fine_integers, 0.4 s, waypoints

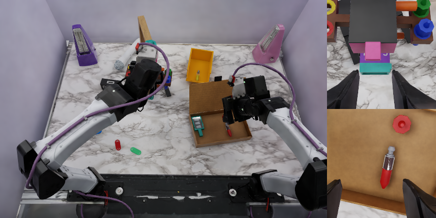R 269 -218 114, 48 27 -84, 37 -92 -8, 55. L 320 111 281, 89 -8 -45, -11 -99 -2, 29. Camera -175 60 936, 50 -1 -87, 0 -100 1
26865,-21834,11410,-27997,-5119,-8005,5454,32034,11072,28146,26389,-1580,16299,2905

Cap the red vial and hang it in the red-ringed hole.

25338,-23510,8540,-29750,-3046,-7812,5442,32163,11332,27771,26658,-1697,16375,2919
